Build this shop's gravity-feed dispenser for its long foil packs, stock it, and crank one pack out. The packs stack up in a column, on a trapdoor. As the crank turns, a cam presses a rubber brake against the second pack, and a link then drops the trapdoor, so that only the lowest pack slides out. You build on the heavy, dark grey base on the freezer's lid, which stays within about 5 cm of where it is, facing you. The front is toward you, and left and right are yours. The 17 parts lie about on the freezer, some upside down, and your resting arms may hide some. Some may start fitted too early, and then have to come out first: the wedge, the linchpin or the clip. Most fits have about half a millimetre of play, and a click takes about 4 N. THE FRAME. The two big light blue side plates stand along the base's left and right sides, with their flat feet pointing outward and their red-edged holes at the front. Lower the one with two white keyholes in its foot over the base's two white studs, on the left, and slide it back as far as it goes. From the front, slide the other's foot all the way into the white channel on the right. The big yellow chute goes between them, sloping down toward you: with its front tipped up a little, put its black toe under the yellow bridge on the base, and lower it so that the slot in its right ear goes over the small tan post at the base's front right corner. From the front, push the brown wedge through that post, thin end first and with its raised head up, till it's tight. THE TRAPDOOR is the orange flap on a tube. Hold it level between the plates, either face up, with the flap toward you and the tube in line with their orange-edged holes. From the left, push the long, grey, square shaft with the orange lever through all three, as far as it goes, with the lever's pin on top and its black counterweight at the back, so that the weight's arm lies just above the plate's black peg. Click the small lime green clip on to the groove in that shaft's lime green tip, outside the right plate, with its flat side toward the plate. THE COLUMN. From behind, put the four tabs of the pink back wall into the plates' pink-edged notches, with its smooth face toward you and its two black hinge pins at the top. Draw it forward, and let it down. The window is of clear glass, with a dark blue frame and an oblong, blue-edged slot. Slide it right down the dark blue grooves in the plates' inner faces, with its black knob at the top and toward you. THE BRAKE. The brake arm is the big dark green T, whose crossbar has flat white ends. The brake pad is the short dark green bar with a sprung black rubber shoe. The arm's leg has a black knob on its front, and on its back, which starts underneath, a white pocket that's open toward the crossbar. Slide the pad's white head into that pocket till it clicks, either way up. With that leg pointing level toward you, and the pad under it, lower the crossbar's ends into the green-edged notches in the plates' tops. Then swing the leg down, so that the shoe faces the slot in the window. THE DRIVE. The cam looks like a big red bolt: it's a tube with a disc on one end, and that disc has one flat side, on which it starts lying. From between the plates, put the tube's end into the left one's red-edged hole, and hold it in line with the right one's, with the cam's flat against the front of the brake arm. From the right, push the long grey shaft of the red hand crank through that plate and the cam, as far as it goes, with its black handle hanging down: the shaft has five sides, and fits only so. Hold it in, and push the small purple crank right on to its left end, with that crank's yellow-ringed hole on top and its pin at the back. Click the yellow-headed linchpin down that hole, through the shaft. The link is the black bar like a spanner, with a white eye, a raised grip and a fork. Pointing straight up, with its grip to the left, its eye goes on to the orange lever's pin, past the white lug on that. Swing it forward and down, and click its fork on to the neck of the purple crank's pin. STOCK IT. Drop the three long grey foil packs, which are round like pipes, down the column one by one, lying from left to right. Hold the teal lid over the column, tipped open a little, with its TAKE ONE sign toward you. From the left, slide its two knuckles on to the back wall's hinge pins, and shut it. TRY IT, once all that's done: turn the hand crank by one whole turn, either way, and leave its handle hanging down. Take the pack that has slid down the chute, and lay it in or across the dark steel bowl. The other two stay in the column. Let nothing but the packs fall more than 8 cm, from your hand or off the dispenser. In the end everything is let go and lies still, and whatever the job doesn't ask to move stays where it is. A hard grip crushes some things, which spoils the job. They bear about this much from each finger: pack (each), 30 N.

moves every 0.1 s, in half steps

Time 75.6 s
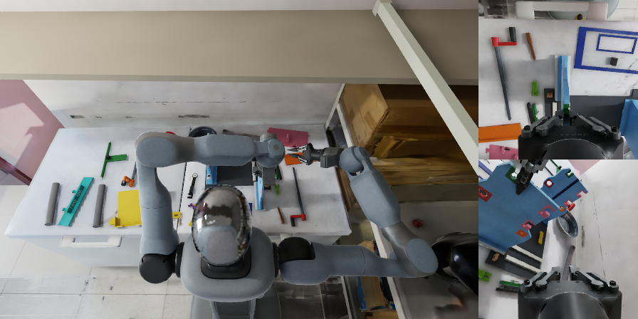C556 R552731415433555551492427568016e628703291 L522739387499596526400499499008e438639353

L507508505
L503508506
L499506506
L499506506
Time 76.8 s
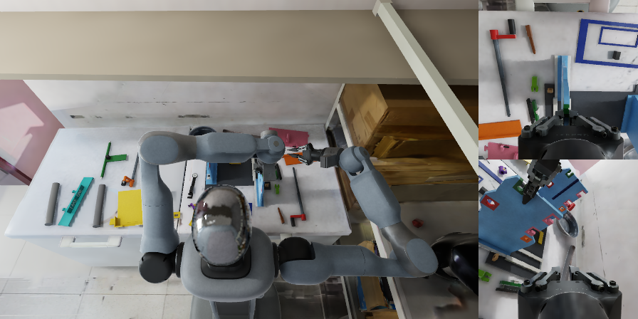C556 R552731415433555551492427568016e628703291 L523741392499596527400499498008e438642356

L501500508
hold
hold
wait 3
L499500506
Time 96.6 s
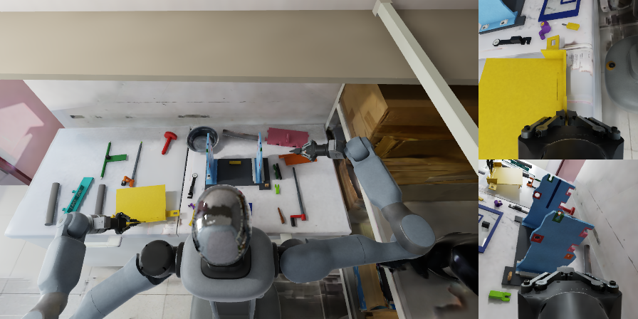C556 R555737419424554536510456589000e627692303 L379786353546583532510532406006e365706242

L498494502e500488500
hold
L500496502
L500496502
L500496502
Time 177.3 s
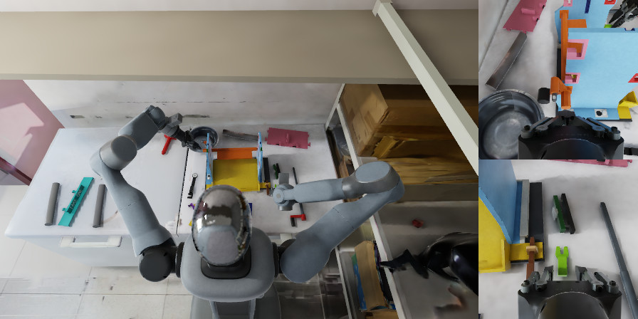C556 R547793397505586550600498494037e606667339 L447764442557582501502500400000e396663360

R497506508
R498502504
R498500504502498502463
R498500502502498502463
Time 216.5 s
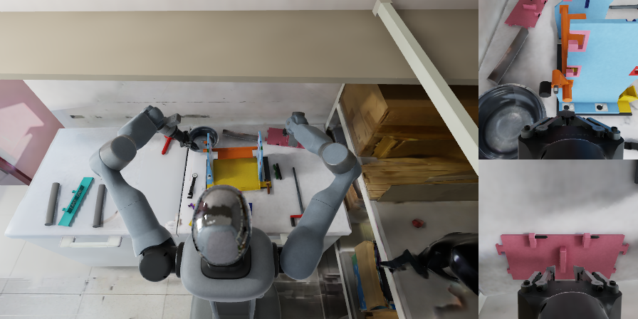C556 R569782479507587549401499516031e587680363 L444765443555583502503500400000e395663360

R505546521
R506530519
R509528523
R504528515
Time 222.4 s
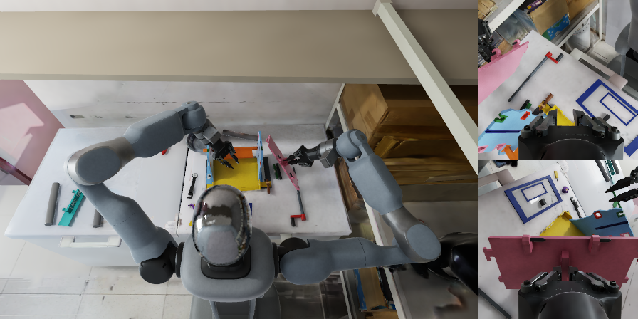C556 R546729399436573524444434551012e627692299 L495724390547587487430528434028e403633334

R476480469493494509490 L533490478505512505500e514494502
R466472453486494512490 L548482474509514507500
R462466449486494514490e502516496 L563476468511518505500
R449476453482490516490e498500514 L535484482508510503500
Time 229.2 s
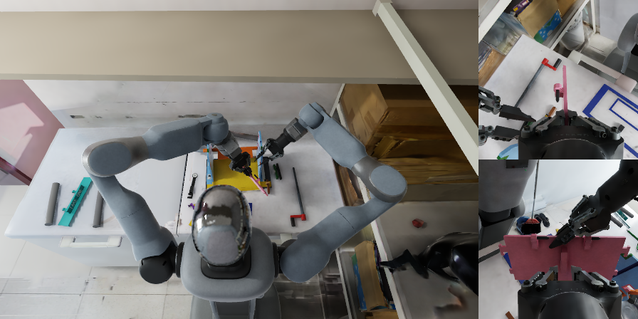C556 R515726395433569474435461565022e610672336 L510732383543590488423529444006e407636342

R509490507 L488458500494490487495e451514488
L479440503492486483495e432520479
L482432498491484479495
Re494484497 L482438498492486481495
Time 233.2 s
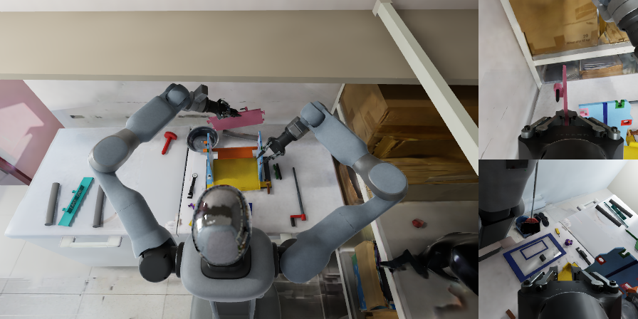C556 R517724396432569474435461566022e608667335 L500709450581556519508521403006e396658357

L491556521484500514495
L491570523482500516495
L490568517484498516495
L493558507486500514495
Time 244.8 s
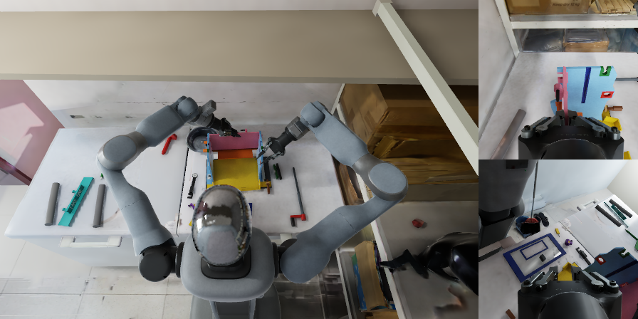C556 R517724396432569474435461566023e608667335 L499736441572569506505504400006e398663361

L498504500
L500510500
L498510500
L498512500
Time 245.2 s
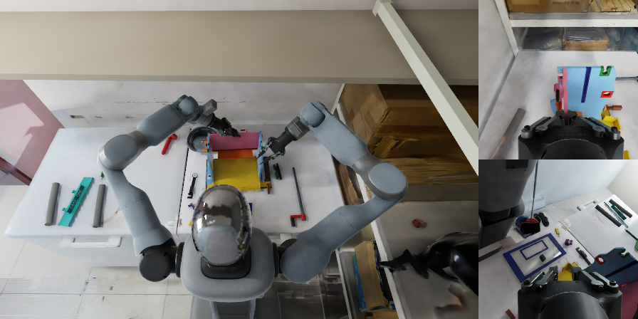C556 R517724396432569474435461566023e608667335 L499736441571570506505503400006e399663361

L498514500
L498518500
L498520498
L498522498
L498524500
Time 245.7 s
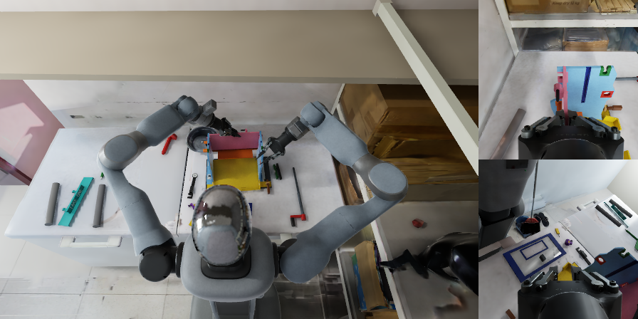C556 R517724396432569474435461566023e608667335 L499736441572569506505504400006e399663361

L498524500
L498524498
L500500500500500500495
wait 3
L500500500
L500498500
L499498504
L497498506500498502495
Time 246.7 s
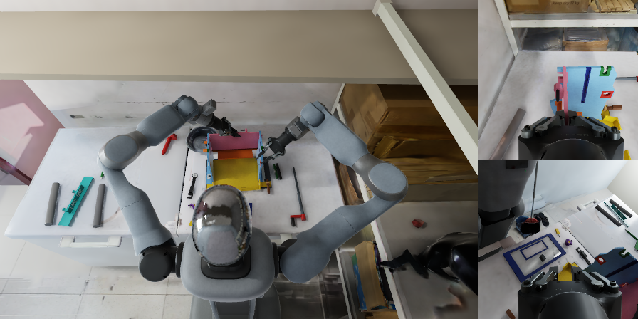C556 R517724396432569474435461566023e608667335 L499736441572570506505503400006e399663361

L497504506
L498510504
L498510504
L498512504
L498514504
L498516504
L498520504
L498522504
L498524504
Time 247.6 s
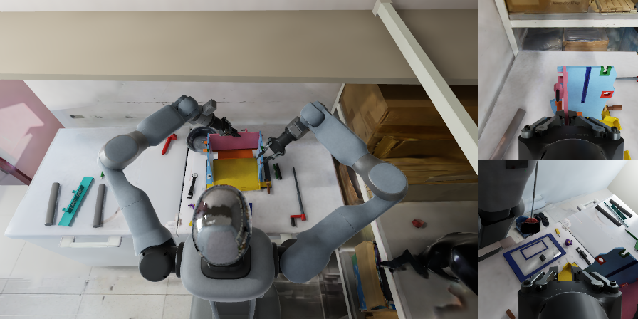C556 R517724396432569474435461566023e608667335 L499736441572569506505504400006e399663361

L498524504
L500500500500500500495
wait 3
L500500500
L500498500
L498498498
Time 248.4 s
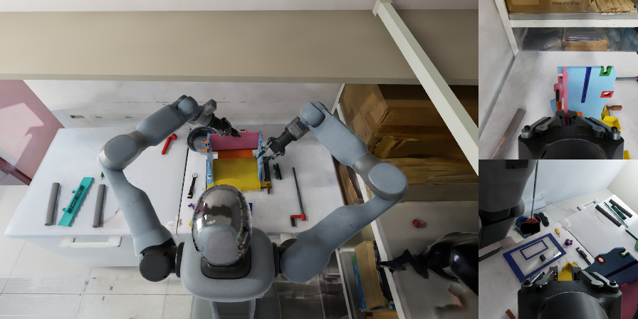C556 R517724396432569474435461566023e608667335 L499736441572570506505503400006e399663361

L499498496
L498504498
L498510498
L498508498
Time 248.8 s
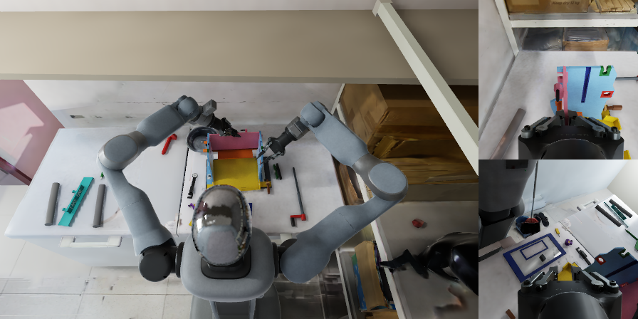C556 R517724396432569474435461566023e608667335 L499736441572570506505504400006e398663361

L498512498
L498514498
L498516498
L498518498
L498522498
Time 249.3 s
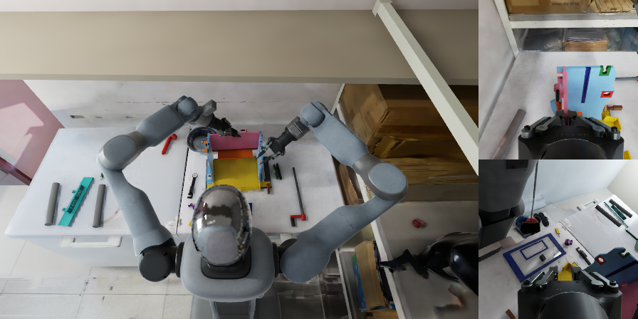C556 R517724396432569474435461566023e608667335 L499736441572569506504504400006e398663361

L498524498
L498524498
L498524498
L498524498
L498524498
L498524498
L498524498
L498524498
L498524498
L498520498
L498518498
L496518503496498503495
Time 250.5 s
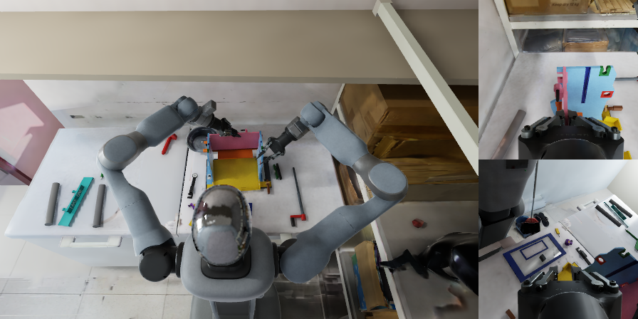C556 R517724396432569474435461566023e608667335 L499736441572569506505504400006e398663361

L495518507495496505495
L495522507497498506495
L495526505
L496528503
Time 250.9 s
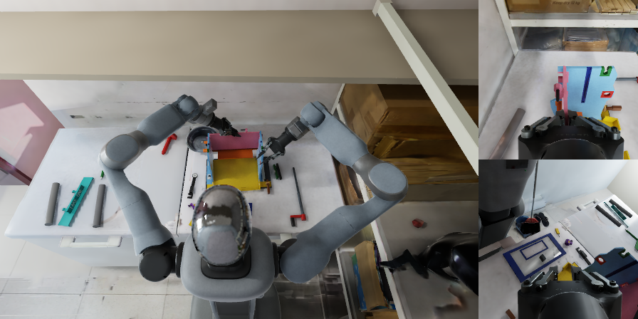C556 R517724396432569474435461566023e608667335 L499736441572570505505502400006e399663362

L494530503
L494532503
L496536503
L496538503
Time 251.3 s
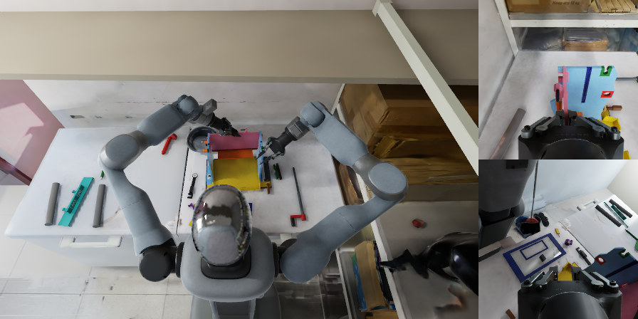C556 R517724396432569474435461566023e608667335 L499736441572570505505503400007e399663362

L494540503
L494540501
L496540501
L496540501
L496540501
L496540501
L496540501
L496540501
L496540501
L496536501
L496534501
L496534501
L496534501
L496534501
L496534501
L496534501
L496534501
L496534501
L496534501
L494536503500496502495
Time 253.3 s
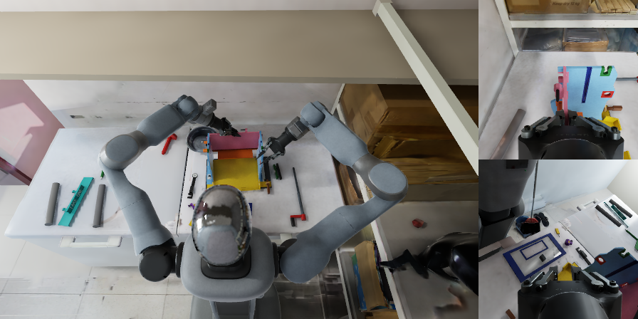C556 R517724396432569474435461566023e608667335 L499736441572569506505503400007e399663362

L491538505
L492540503
L492542503
L492544503
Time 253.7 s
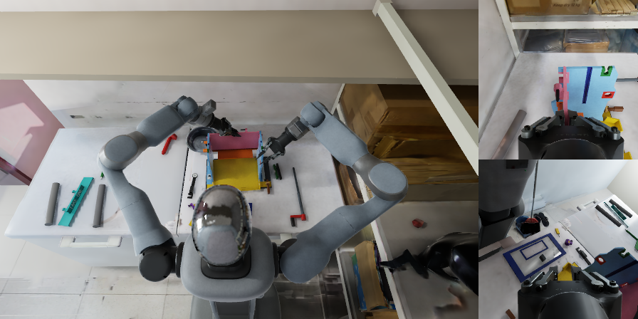C556 R517724396432569474435461566023e608667335 L499736442573568506505504400007e398663361

L492546503
L492548503
L492550503
L492552503
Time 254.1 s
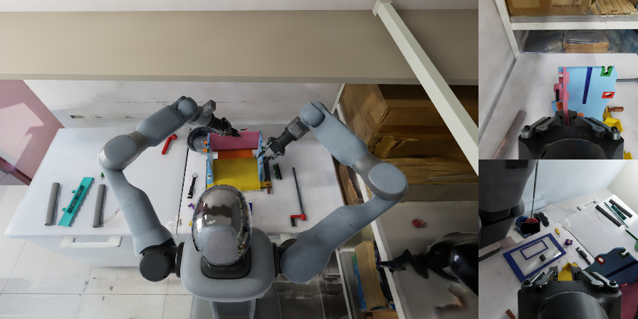C556 R517724396432569474435461566023e608667335 L499736442573568506505504400007e398664362

L492554503
L492552503497498506494
L500500500500500500494
L500500500
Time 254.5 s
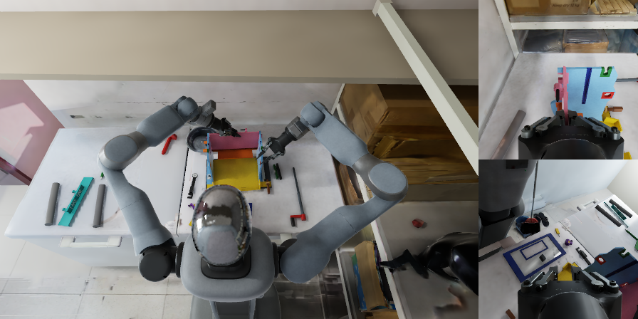C556 R517724396432569474435461566023e608667335 L499736441573568506504504400006e398664362

L498514504
L500506502
L498506502
L498506502
L498504502
L498500502
L496502501500498502495
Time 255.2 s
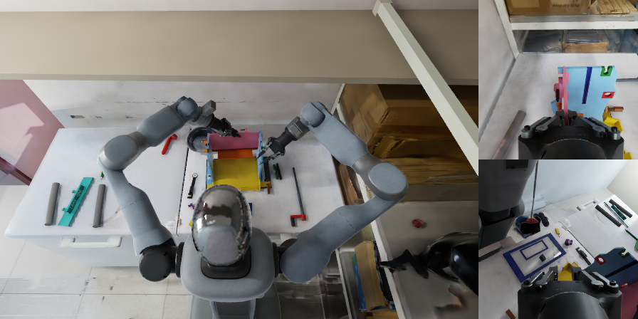C556 R517724396432569474435461566023e608667335 L499736441573568506505504400006e398664362

L494502503
L494504503
L494508503
L496510503
L496512503
L494514503
L494518503
L494520503
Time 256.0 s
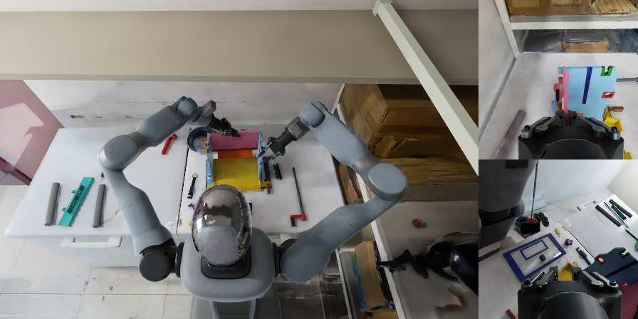C556 R517724396432569474435461566023e608667335 L499736441573568506505504400006e398664362

L494522503
L494522503
L494522503
L494522501
L494522501
L494522503
L494522503
L494522501
L494522501
L494520501496498501495
L492520501
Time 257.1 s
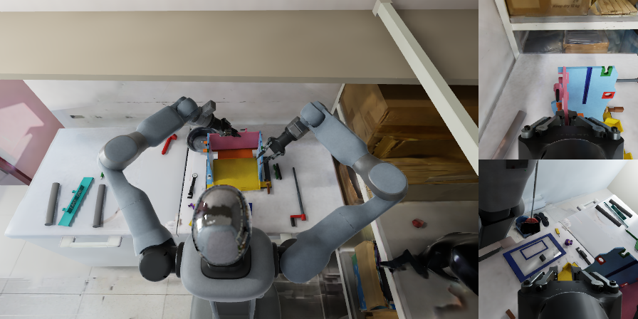C556 R517724396432569474435461566023e608667335 L499736442573568506505504400006e398664362

L492518501496500501495
L492518499
L492518499
L492518499
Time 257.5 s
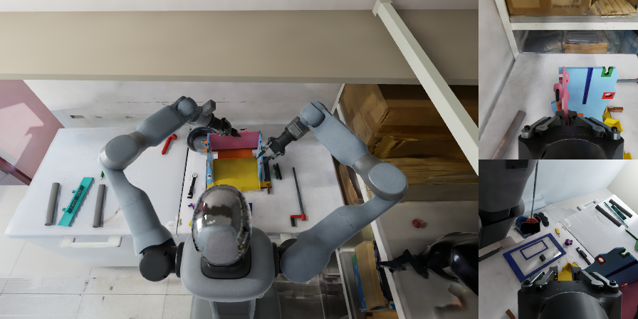C556 R517724396432569474435461566023e608667335 L499736442574567505504503400006e398664362

L492518499
L492518499
L492518499
L492518499
L492518499
L492518499
L492522501
L494526501
L492528501
L492530499
L500500500500500500495
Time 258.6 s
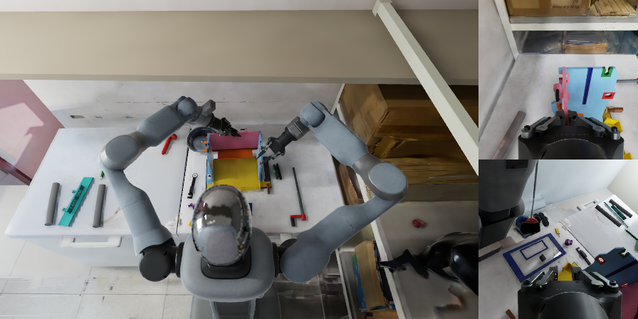C556 R517724396432569474435461566023e608667335 L499736442574567505504503400007e398664362

hold
L498504500
L498504500
L498502500
L498500500
L498498500500500498495
L496496499
L497498496
L497498494
L497500492
L499500492
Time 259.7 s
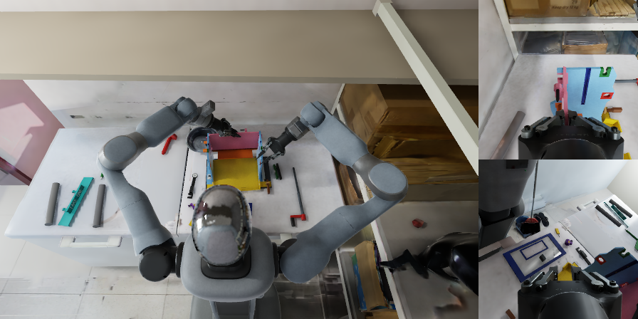C556 R517724396432569474435461566023e608667335 L499736441574567506504504400006e397664361

L499500494
L499500496
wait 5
L498498498
hold
L498496498
L498494500
L496496499
L494496499
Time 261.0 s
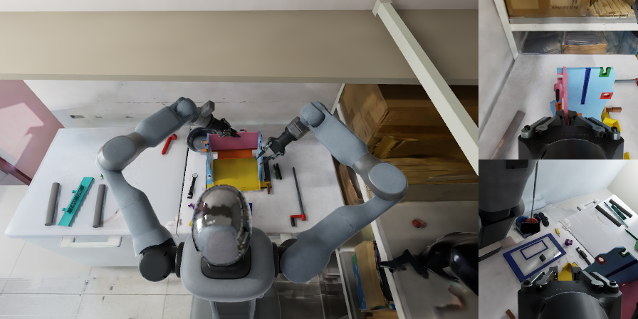C556 R517724396432569474435461566023e608667335 L499736441574567506504504400006e397664361

L496498499
L496500499
L496502499
L496504499
L496506499
L496508499
L496510499
L496512499
L496514499
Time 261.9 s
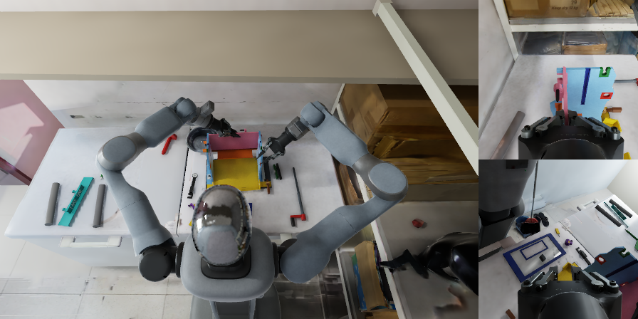C556 R517724396432569474435461566023e608667335 L499736441574567506504504400006e397664361

L496516499
L496516499
L500500500
hold
hold
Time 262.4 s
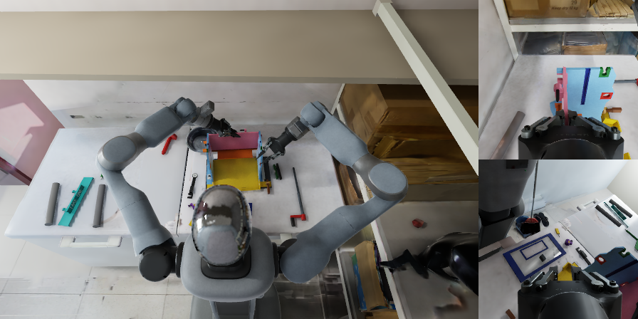C556 R517724396432569474435461566023e608667335 L499736441574567505504504400006e397664361

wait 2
L500500502
hold
L501498504
L501496504
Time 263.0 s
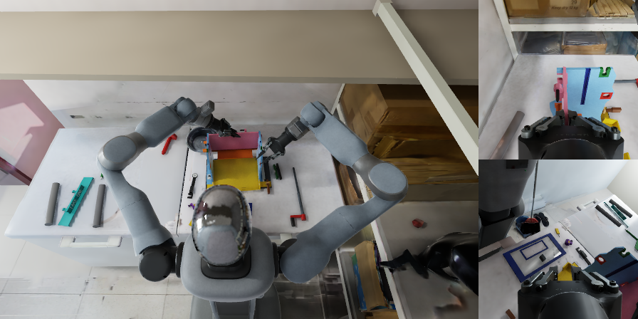C556 R517724396432569474435461566023e608667335 L499736441574567505504503400006e397664361

L502496502
L500496502
L499496504
L499496504
L500496502
L500496502
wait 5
L502498502498500500495
L502498502496500499495
L500500502494500499495
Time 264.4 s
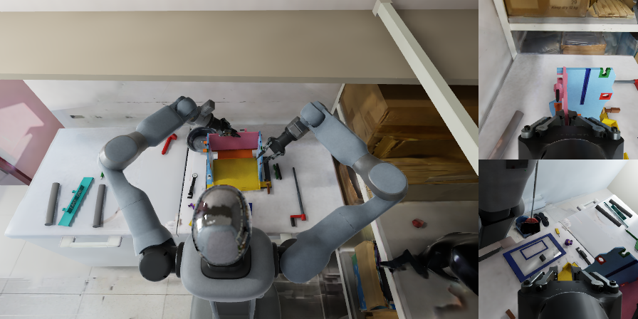C556 R517724396432569474435461566023e608667335 L499736441574567504504501400006e398665362

L500504502
L502506502
L500508500
L500510500
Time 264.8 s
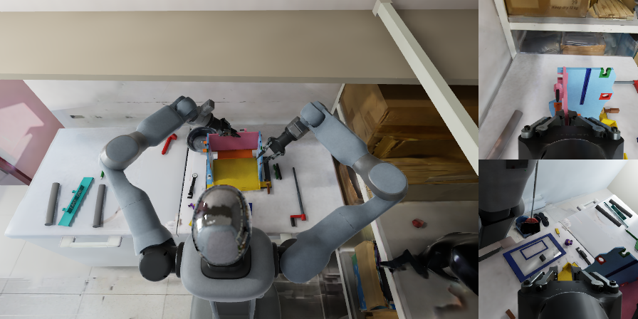C556 R517724396432569474435461566023e608667335 L499737441574567503504500400006e398665362

L500512500
L500512500
L500512500
L500516500
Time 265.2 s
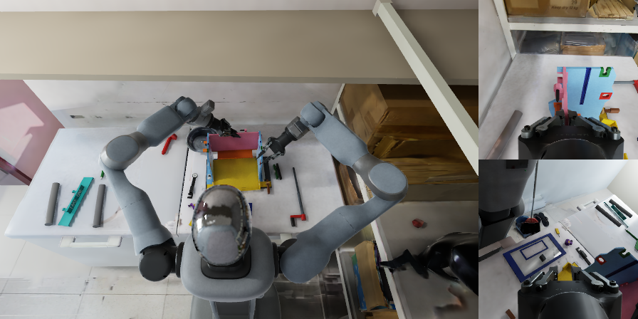C556 R517724396432569474435461566023e608667335 L499737441575566503504500400006e398665363

L500514500
L500500500
hold
hold
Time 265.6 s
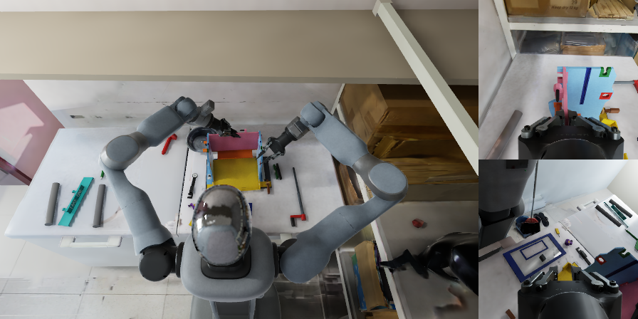C556 R517724396432569474435461566023e608667335 L499737441575566503504500400006e398665363

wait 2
L500502498
L501500496
L501504496
L501506496
L499508496
L499508496
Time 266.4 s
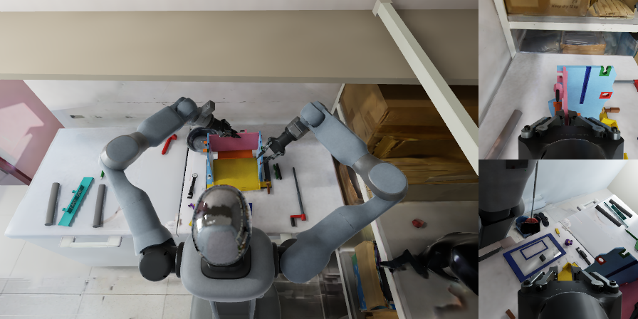C556 R517724396432569474435461566023e608667335 L499738441574567503504500400006e398665363

L499510496
L499510496
L499508496
L499506496
L499506496
L499506496
L501506496
L501506496
L499506496
L499506496
L501506496498500500514
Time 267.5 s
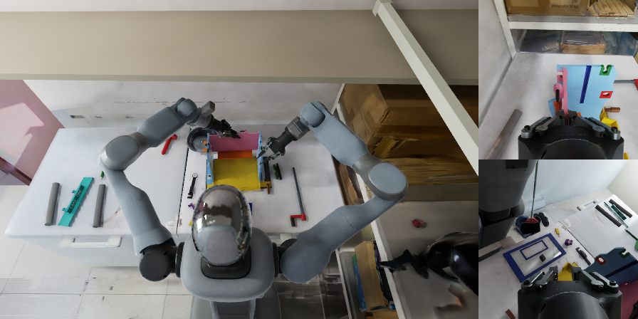C556 R517724396432569474435461566023e608667335 L499738441575567503504500400007e398666363

L501506496498500500512
L499506496498500500509
hold
hold
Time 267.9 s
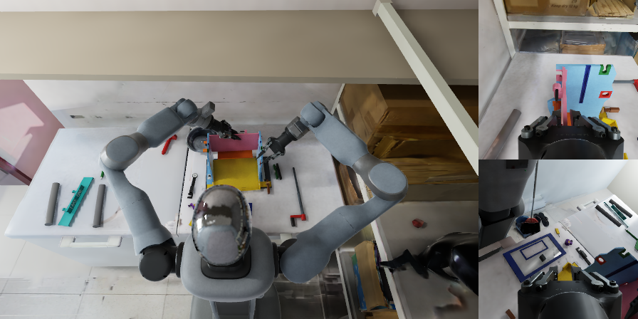C556 R517724396432569474435461566023e608667335 L499739440575566503504500400017e398666362

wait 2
L492494501
L486484502502500500500
L471472502
L466466500
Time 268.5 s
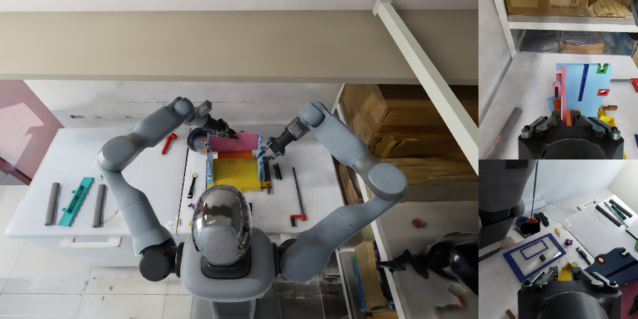C556 R517724396432569474435461566023e608667335 L495736440575567503504500400017e396665361

L466464502
L468460502
L465456494
L466452486504502499500
